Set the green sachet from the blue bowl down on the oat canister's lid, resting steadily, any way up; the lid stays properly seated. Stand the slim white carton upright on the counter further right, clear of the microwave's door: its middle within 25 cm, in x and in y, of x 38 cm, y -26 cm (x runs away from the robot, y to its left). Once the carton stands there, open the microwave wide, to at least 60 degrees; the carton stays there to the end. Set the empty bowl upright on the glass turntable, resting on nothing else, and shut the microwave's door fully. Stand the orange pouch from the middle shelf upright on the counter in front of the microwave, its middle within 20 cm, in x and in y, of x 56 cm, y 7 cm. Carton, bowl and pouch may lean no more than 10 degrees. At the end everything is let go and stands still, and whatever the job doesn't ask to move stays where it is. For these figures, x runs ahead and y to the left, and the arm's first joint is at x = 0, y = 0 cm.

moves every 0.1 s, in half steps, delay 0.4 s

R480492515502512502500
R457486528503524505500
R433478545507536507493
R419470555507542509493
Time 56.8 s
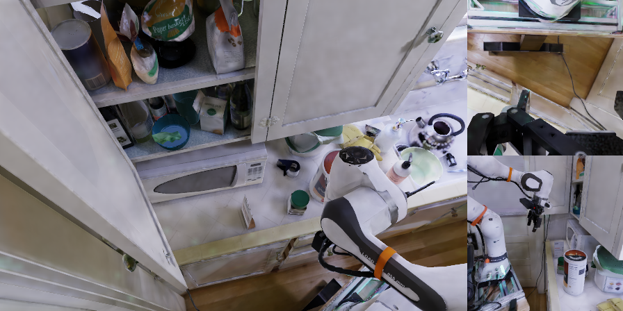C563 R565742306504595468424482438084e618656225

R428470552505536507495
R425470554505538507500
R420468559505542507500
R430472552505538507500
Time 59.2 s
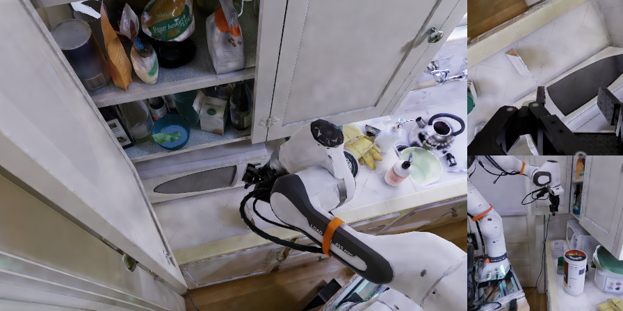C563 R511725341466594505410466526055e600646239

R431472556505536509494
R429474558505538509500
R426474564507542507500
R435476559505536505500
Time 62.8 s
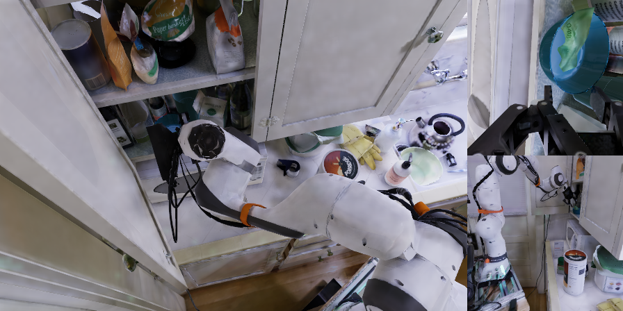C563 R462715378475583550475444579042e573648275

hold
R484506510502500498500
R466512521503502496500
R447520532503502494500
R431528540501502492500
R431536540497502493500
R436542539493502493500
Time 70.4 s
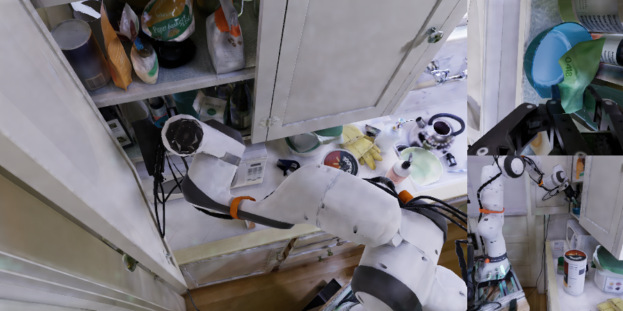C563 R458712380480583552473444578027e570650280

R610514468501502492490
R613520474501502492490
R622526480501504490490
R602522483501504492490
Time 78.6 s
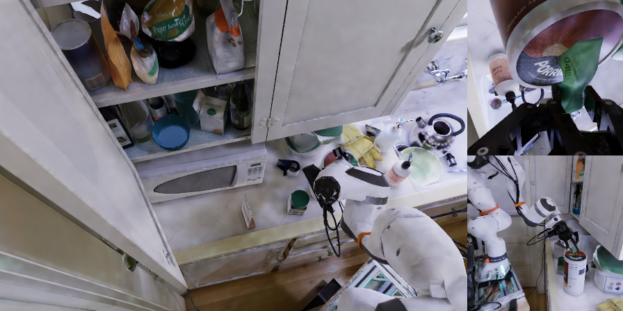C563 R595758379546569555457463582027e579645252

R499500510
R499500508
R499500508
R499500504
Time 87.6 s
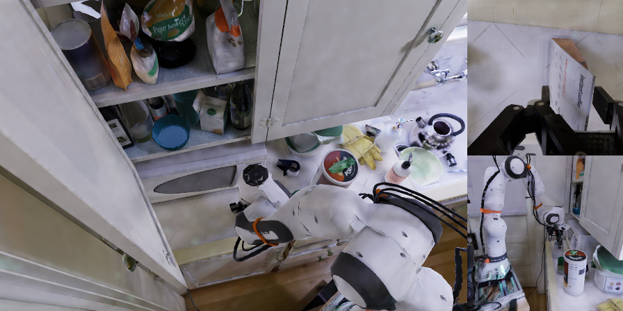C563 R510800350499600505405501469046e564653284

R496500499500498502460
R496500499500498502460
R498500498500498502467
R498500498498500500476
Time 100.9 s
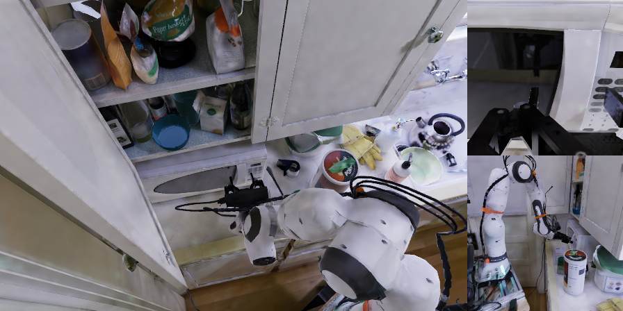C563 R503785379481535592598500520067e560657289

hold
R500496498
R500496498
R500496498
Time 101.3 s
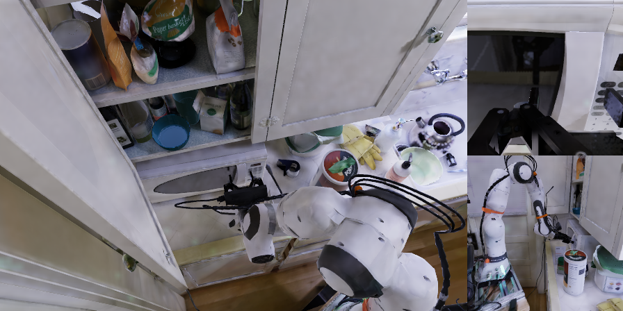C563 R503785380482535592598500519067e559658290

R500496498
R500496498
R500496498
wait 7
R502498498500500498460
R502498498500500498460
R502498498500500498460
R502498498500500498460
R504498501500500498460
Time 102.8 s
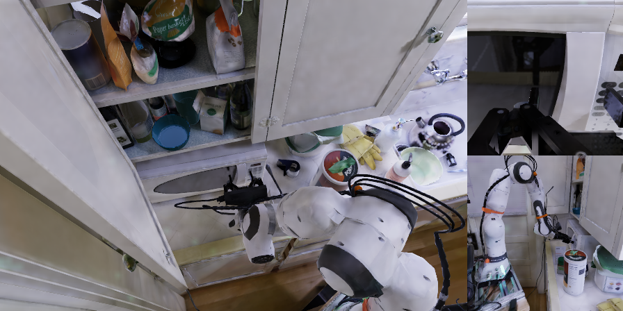C563 R502785380482534592598500519066e559658290

R500498502500500500460
R500498502500500500460
R500498502500500500460
hold
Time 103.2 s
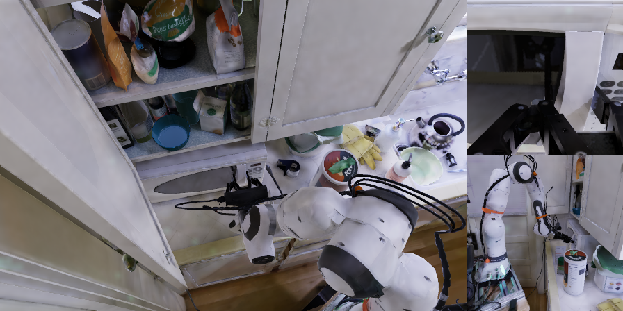C563 R503785380482534592598500520040e559658290

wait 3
R500498484500506500490
R503498466500512498490
R505498438500522498490
R507498414502522500490
R503498399502520502490
R500498395502522502490
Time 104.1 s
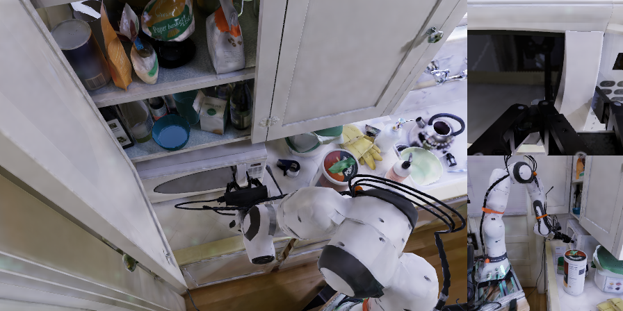C563 R503785380482534592598500519040e559658289

R496498417502516502490
R494498420502518502490
R491498428500518500490
R490500432500518500490
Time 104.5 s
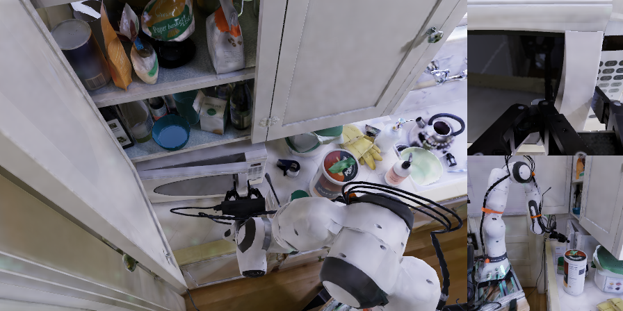C563 R504785370492534594600500508040e558657286

R488500444500514500490
R489500454500514498490
R490500462500514498490
R489500466502512498490
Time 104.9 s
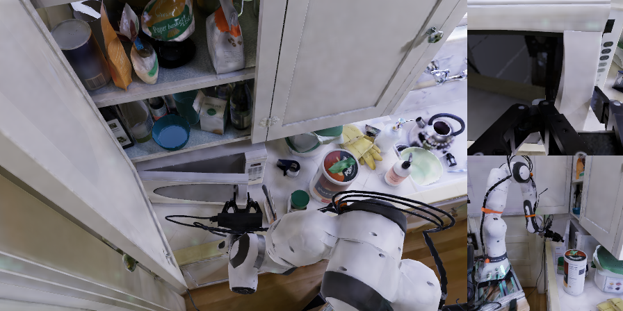C563 R504785360501534594600501499039e556656282

R490500472503512496490
R490500474503510496490
R489500476503510496490
R489500476503510496490
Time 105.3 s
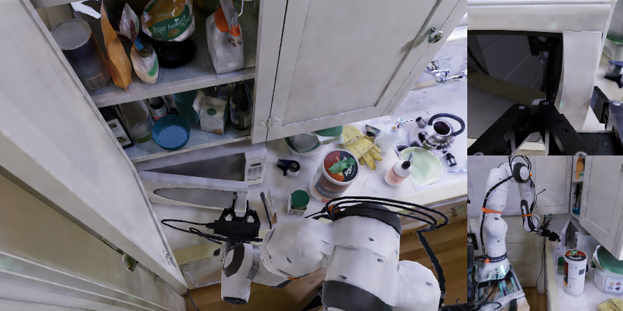C563 R503785353506535593600502493039e555656280

R491500480503508496490
R492500487503508496490
R493500491505506497490
R493500493505504497490
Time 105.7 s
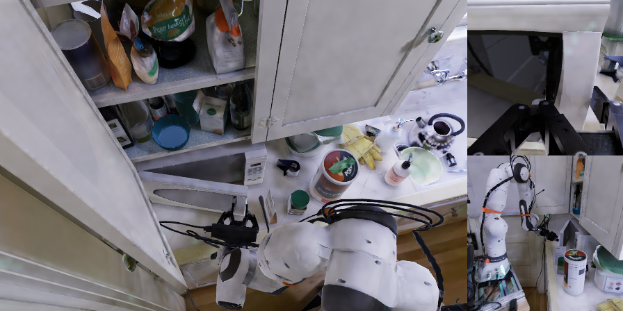C563 R503785350509535593599502489039e554657279

R493500495505504497490
R493500495505504497490
R495500495
R494500499
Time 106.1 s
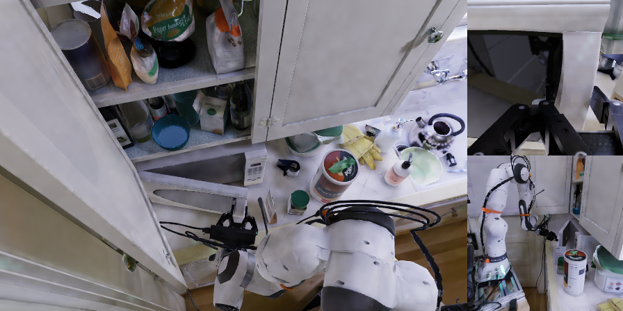C563 R502785348511536593599502488039e553657279

R496500501
R495500503
R495500505
R495500503
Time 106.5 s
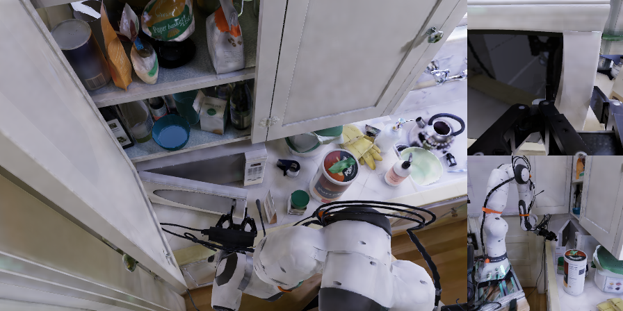C563 R502785347512534593599501486039e552658279

R495500503
R495500503498500500540
R495500503498500500540
R495500503498500500540
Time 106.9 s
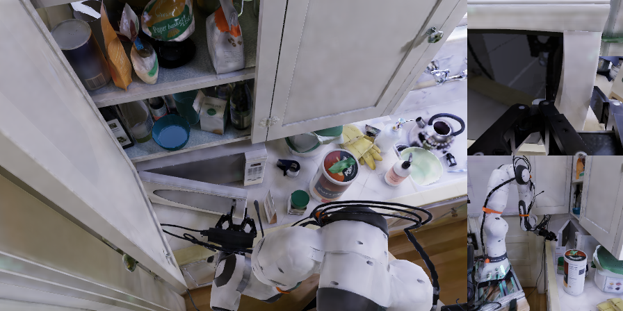C563 R502784347513533593599501486039e551658279

R496504501498500502540
R505510497496500501535
R511514496496500501526
R511514494496500501517
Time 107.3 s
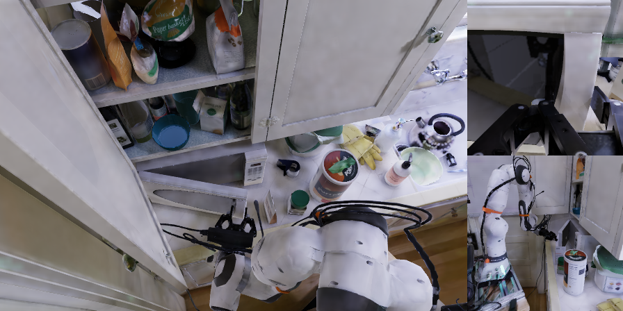C563 R502784348514532594599500486044e551658279

R511512496496500501508
R509510495
R509506497
R506504499
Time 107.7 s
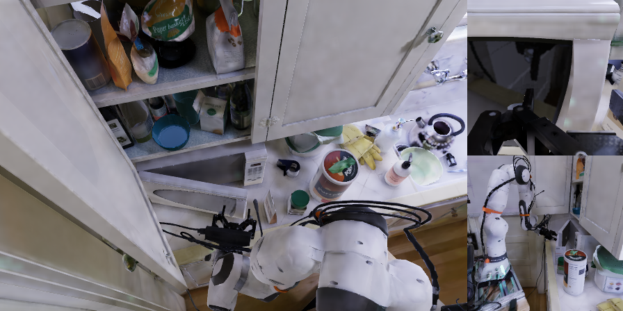C563 R500783348513532594599500486081e551658279

hold
hold
R500494500
R498494500
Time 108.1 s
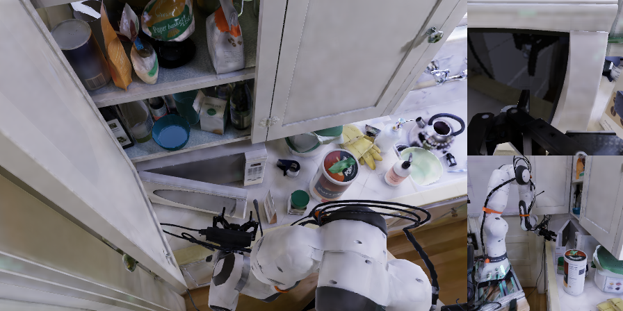C563 R501785348513534593599500486084e551658279

R501494494504490499500
R502494486507482497500
R503490492507472497500
R507484497504468499500
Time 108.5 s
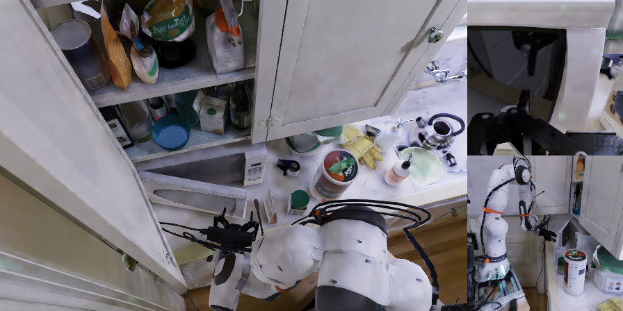C563 R502785348514534593599501485084e551658279

R507480505502464500500
R510474514502464500500
R511472518502464500500
R511472518502464500500
R507472521502464500500
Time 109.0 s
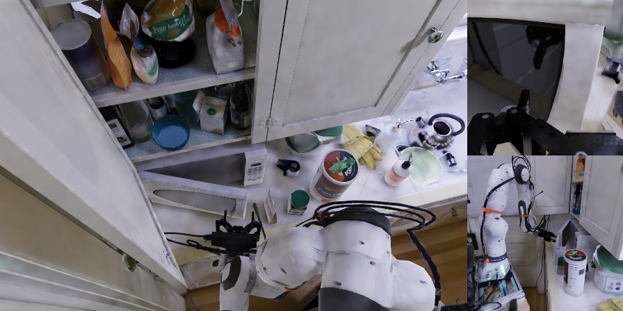C563 R502786347503533595600499497084e553657278

R504472525502464502500
R501470531502464502500
R499470534502464502500
R491468533502464500500
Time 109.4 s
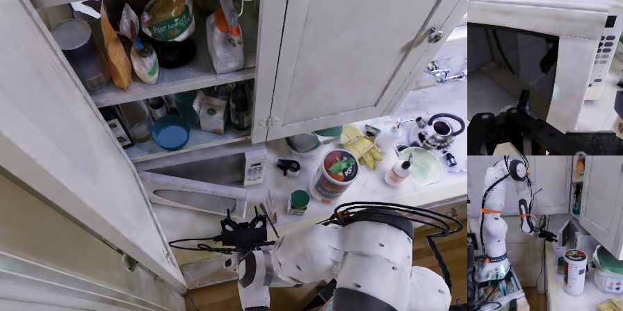C563 R504783349487532594599499514084e559653277

R483466530502464500500
R459464506502464500500
R436464484502464502500
R430470451502468502500
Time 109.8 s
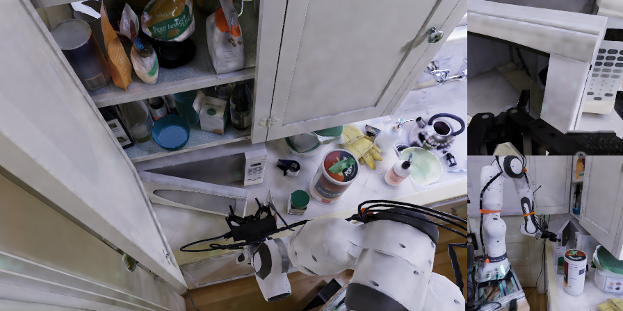C563 R504781354470532590595500531084e565651276

R432478429502472502500
R441484422502476502500
R447488411504478503500
R438486400503476505500
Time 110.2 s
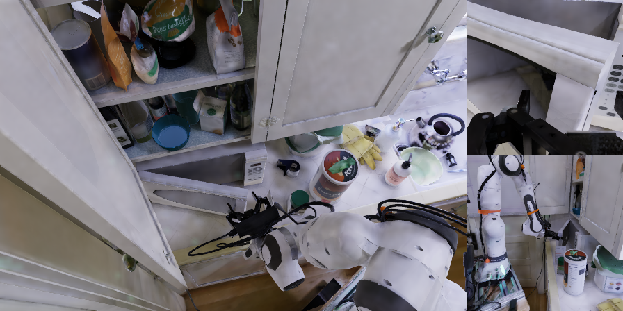C563 R501777355456533584588500547084e570649275

R437484406503478505500
R436480403505480507500
R439478406505482507500
R448480417505486507500
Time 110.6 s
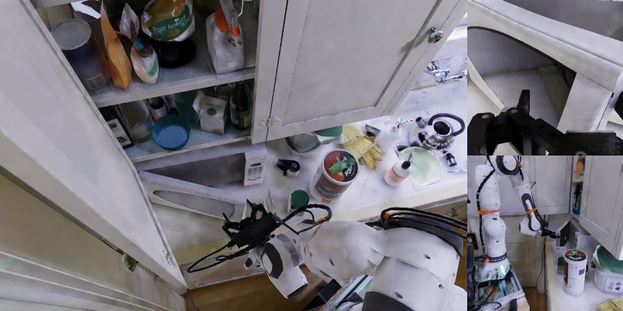C563 R496777346449534579584499554084e571648271

R448480417507488505500
R448480417507488505500
R451480424507490505500
R445480423508488503500
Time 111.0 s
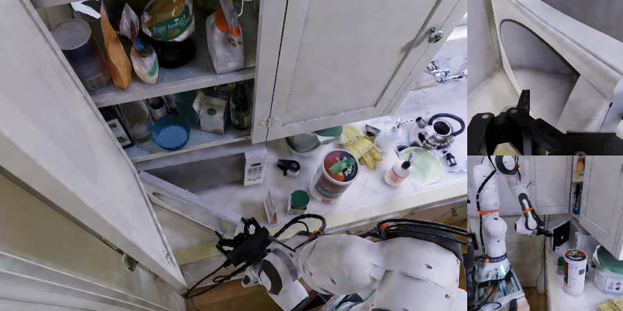C563 R489777332442535573578500562084e571647268

R441480422510490503500
R442482431510490503500
R434482429510490503500
R426486428508490503500
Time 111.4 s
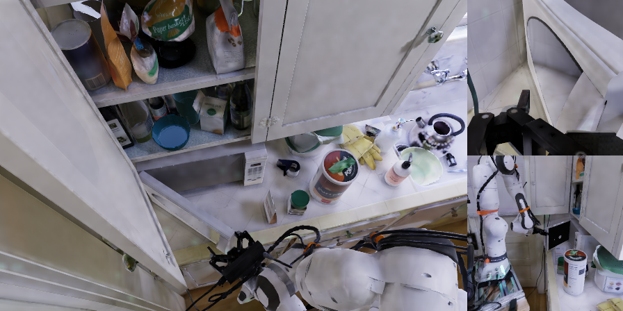C563 R483777320437535569575502567084e571647265

R430488441508494501500
R425494444506494501500
R428498451506496501500
R432500457506498501500
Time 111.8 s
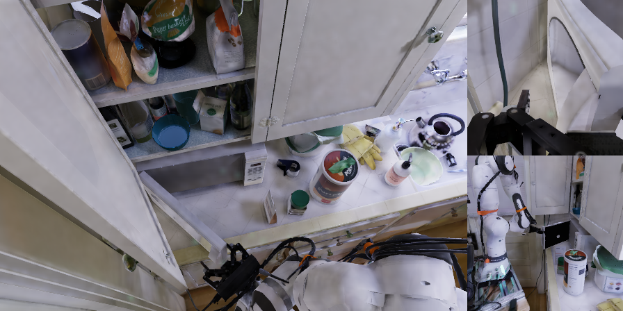C563 R477776309433534566571502570084e570647262

R441502465
R446504470
R451504475
R455504477
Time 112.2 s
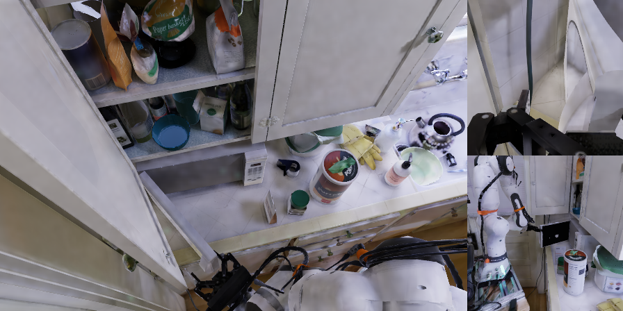C563 R471774301431533564569502573084e569647261

R457502479
R459502480506498501500
R460502482
R460502482
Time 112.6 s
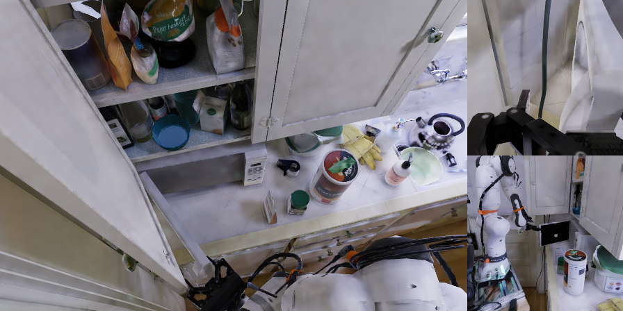C563 R466774297431533564568502573084e566648261

R464502484
R468500487
R471500490
R475500492
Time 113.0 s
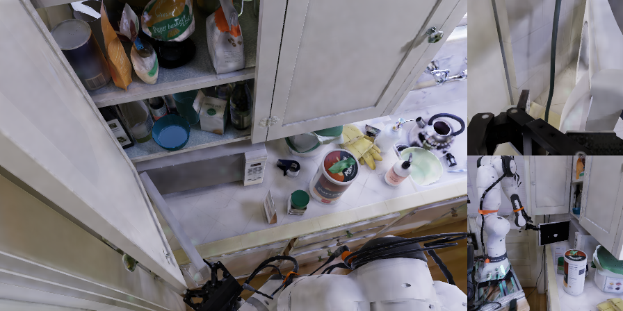C563 R464774295430533564568502573084e564649262

R477500492
R477500492
R479502493
R484502496
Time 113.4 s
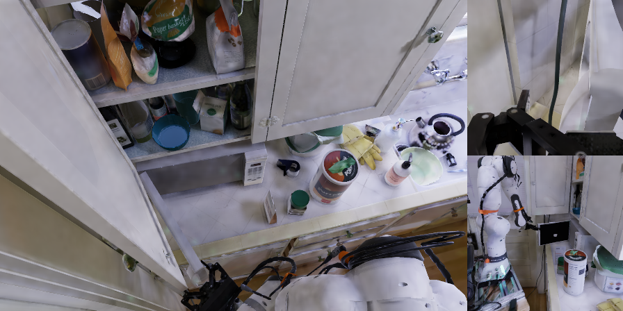C563 R462775294430533563567502574084e563649262

R490502499
hold
hold
R504498501
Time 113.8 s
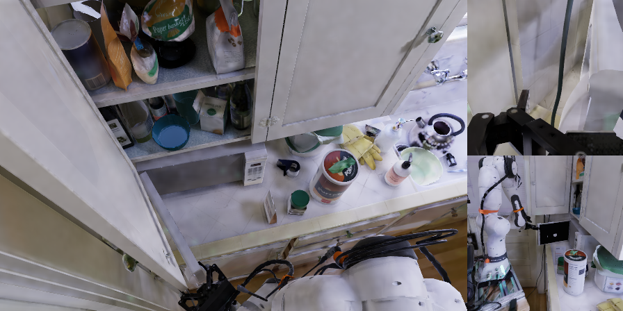C563 R460774293430532564568500574084e561650262

R504498501
R504498501
R504498501
R504498501
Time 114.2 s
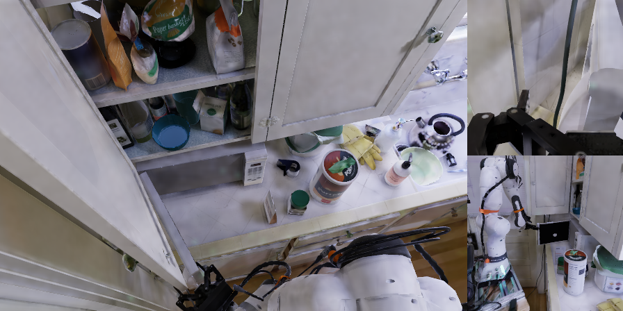C563 R459775293430531564568500574084e560651263

R504498501
R504498501
R504498501
R504498501
R504498501
R504498501
R504498501
R504498501
R504496501
R504496501
R502496500
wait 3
R516502476
R531502454
R559498446498502500491
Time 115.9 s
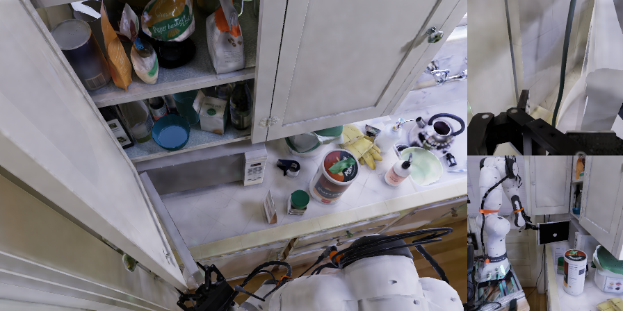C563 R459775293430531564568500574084e560650263

R578492451500506502491
R567486470501506504493
R568482504503508505479
R566482534503510505479
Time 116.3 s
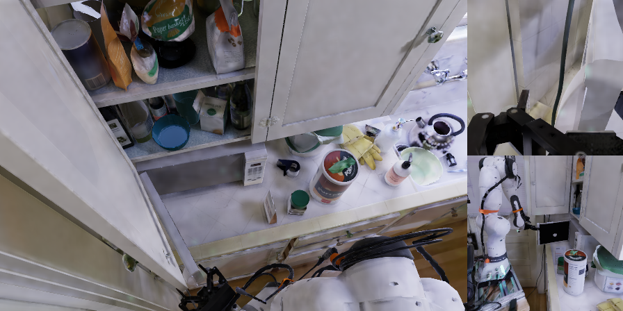C563 R462776290431533565568500573084e561650262

R573484555503514505481
R559486549501512504492
R552478560499514504485
R545470567499516504485
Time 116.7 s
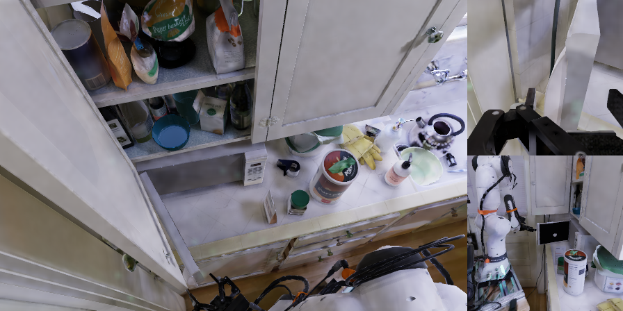C563 R472775286433533567571500571068e567648257

R545466578497518504485
R535474562496514501494
R519456576493514503500
R502436593491516503500
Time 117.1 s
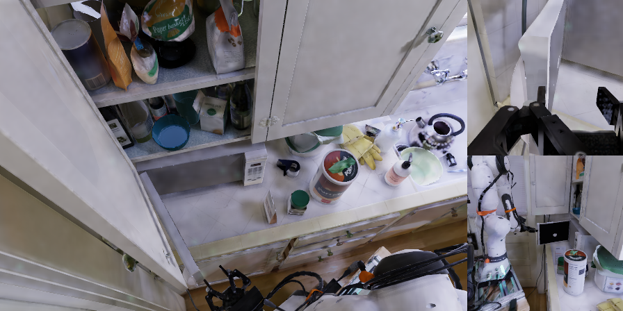C563 R481773294438531572575500566050e573646255

R485414613490518502500
R469398625490518502500
R457392627491516503500
R451392626491516503500
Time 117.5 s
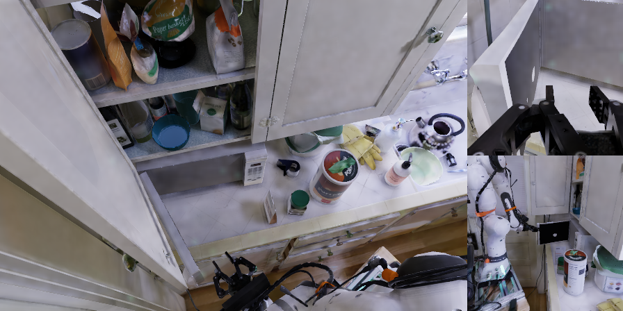C563 R487769305444530577581502558039e580645254

R451398626490516502500
R451404628490518500500
R452408630488518500500
R450410630488518500500
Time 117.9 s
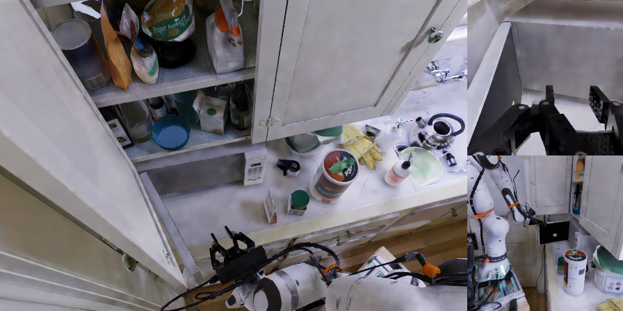C563 R485754322453532582588507548039e589644252

R448414634488520500500
R443420637490522499500
R437426640490526497500
R430432643491528495500
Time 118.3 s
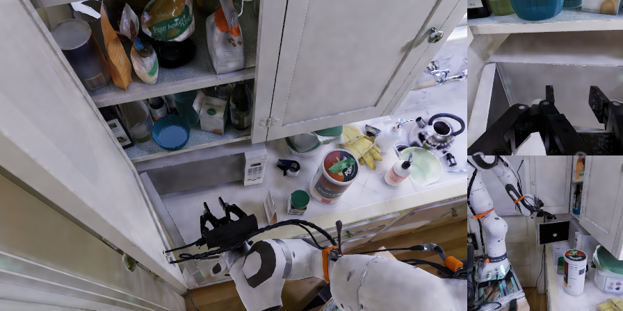C563 R481738340461533586592512538039e590644253

R431444635493526495500
R437454626497524493500
R450480594499516494500
R464500565499510494500
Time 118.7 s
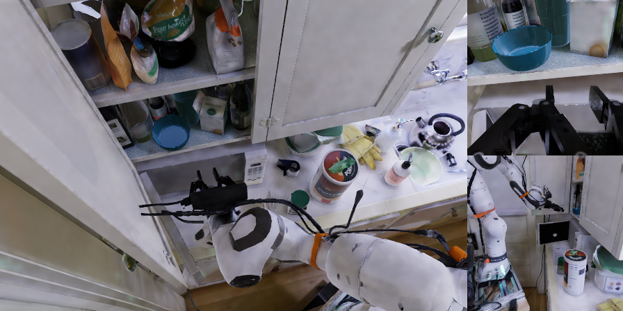C563 R477722357472535589596516524039e587644256

R475512543499504494500
R485514530499502494500
R490510527499502494500
R492508525499502494500
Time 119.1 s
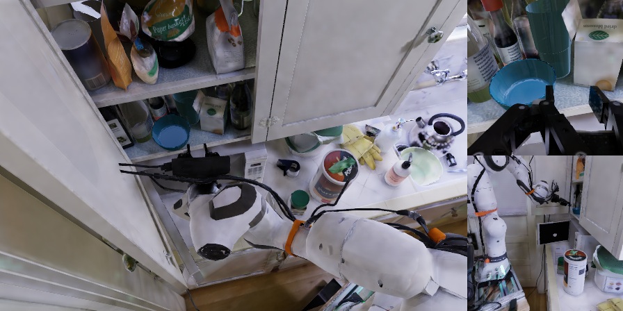C563 R470713370481537591598517513039e580645263

R492508523501502494500
R491508517
R495506509
R495502503
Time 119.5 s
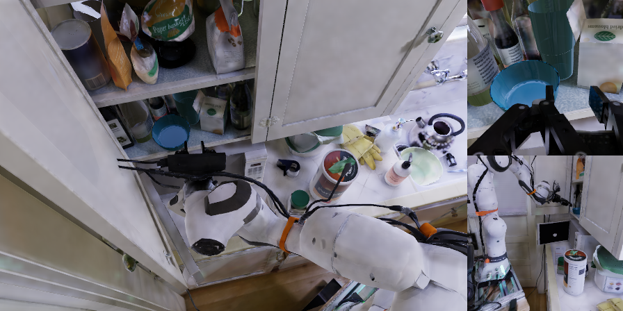C563 R469714372482537591598516512039e577646265

hold
R503494496
R503494496
R505496497
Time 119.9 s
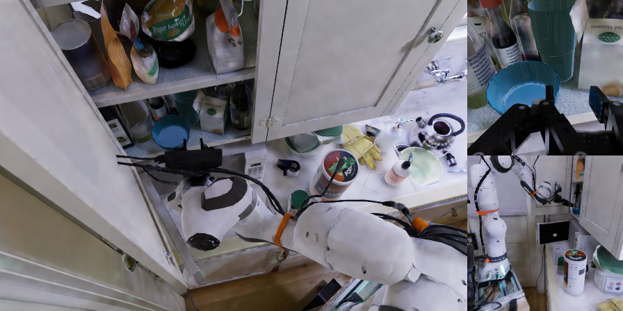C563 R468715375484538591598514511039e575646267

R505496497
R505496497
R505496497
R505496497
R505496497
R505498497
R503500496
R503502496
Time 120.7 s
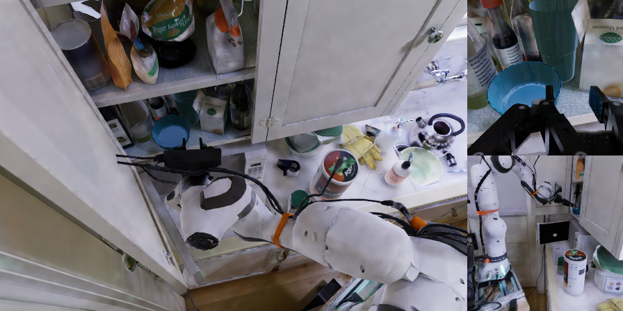C563 R467715375484538591598514511039e575646268

R503504496
R503504496
hold
hold
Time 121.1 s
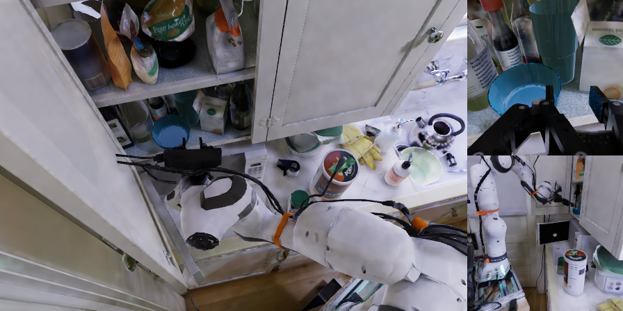C563 R467714375484538591598514512039e575646268

hold
hold
hold
hold
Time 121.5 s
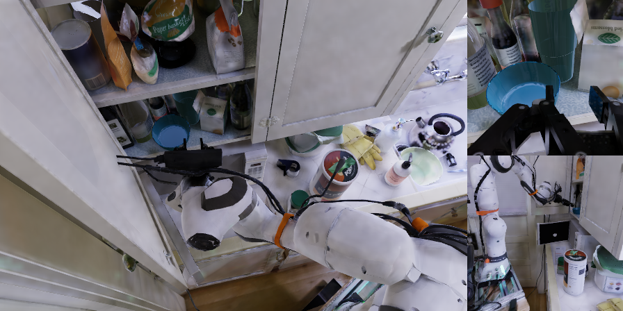C563 R468715375484538591598513512039e575646267

hold
R494506523500506500500
R489512549500510500500
R479520574498514502500
R468528594498516502500
R461540597496514501500
R460548589495514503500
R465552570495508503500
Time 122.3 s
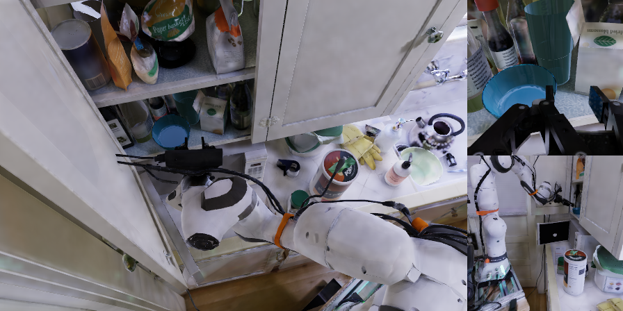C563 R469714376486537592599512510039e574647268

R470550552495506503500
R476542539
R479534531
R482522526
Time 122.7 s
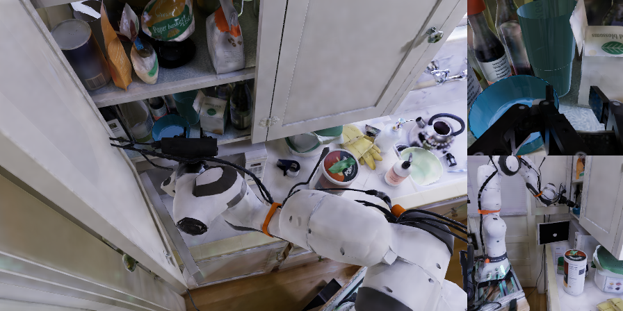C563 R467718386492537593599512504039e568649274

R485514522
R487508522
R487506520
R487506520502502502461
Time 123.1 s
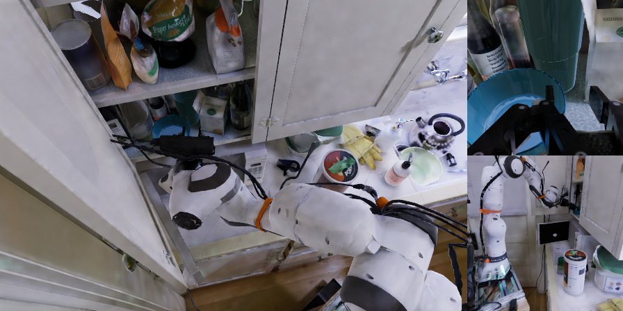C563 R465724390494538592599512502039e564652278

R487506520500502502461
R489508519500500502464
R490508515500500502474
R495506507500500502484
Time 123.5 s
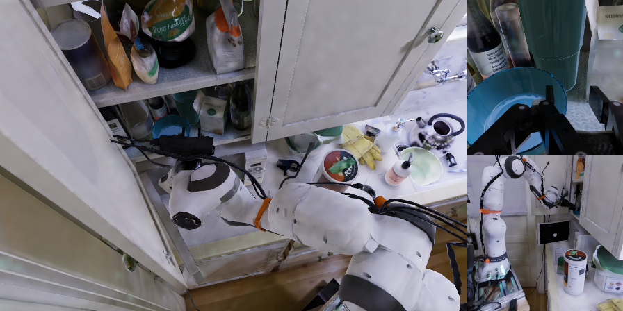C563 R465724390494538592599513502037e564652279

R496502501500500500493
hold
R501502496
R501502496
